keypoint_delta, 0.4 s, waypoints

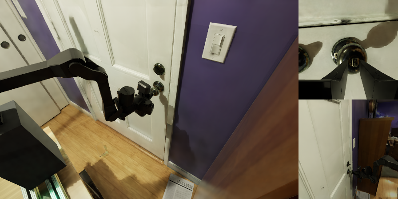R -8 509 552, 64 20 74, -18 98 -10, 16. Camera 332, -3 70 71, 100 4 0

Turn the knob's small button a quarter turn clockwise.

R499501498500509500501496501
